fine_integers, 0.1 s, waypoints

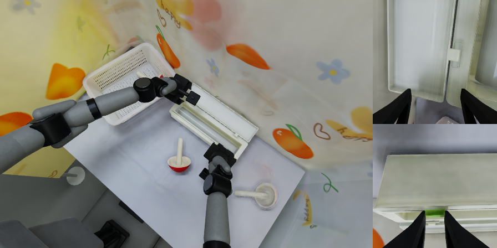R 548 -241 91, 60 0 -80, 4 100 2, 20. L 651 19 99, 35 -26 -90, -94 -4 -35, 54. Camera 347 -201 897, 24 17 -96, 58 -82 0
54778,-24074,9077,618,25021,137,1999,65105,1863,9863,-21150,21283,-6831,5390

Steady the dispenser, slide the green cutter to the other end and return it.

54456,-27267,8962,690,25106,-180,1267,64860,1979,9452,-21304,21444,-6612,5456
